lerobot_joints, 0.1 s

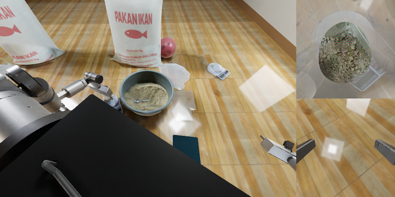R joints 113 -78 -85 -76 18 53 -9, 655 -390 267, 73 2 -68, -1 -100 -4, 92. L joints -89 -60 90 -69 -32 59 2, 450 659 96, 20 3 -98, 16 -99 0, 75. Torso joints 107. Base. Head 34 54. Camera 133 33 954, 47 33 -82, 56 -83 -1
{"right_j1.pos": 113.0, "right_j2.pos": -78.2, "right_j3.pos": -85.0, "right_j4.pos": -75.5, "right_j5.pos": 17.5, "right_j6.pos": 53.3, "right_j7.pos": -8.6, "right_grip.pos": 100, "left_j1.pos": -89.4, "left_j2.pos": -60.3, "left_j3.pos": 89.9, "left_j4.pos": -68.7, "left_j5.pos": -32.2, "left_j6.pos": 59.2, "left_j7.pos": 2.2, "left_grip.pos": 81, "t1.pos": 106.9, "forward.pos": 0.0, "left.pos": 0.0, "turn_left.pos": 0.0, "pan.pos": 34.4, "tilt.pos": 54.3}

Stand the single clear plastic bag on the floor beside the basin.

{"right_j1.pos": 113.0, "right_j2.pos": -78.2, "right_j3.pos": -85.0, "right_j4.pos": -75.5, "right_j5.pos": 17.5, "right_j6.pos": 53.3, "right_j7.pos": -8.6, "right_grip.pos": 100, "left_j1.pos": -89.4, "left_j2.pos": -60.5, "left_j3.pos": 89.9, "left_j4.pos": -68.7, "left_j5.pos": -31.9, "left_j6.pos": 59.1, "left_j7.pos": 2.0, "left_grip.pos": 88, "t1.pos": 106.9, "forward.pos": 0.0, "left.pos": 0.0, "turn_left.pos": 0.0, "pan.pos": 34.3, "tilt.pos": 54.3}
